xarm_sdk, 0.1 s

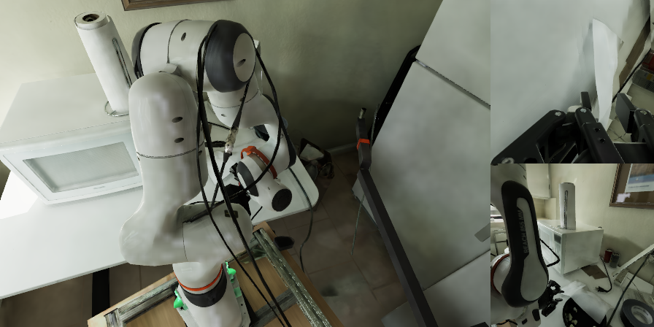R 317 -272 65, 84 -1 -55, 53 28 80, 32. Camera -275 27 862, 58 -34 -74, -51 -86 0
arm.set_servo_cartesian([317.3, -272.0, 64.7, 124.5, 14.2, 98.6])
arm.set_gripper_position(310)

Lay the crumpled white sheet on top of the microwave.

arm.set_servo_cartesian([319.1, -270.5, 66.8, 124.3, 14.2, 98.6])
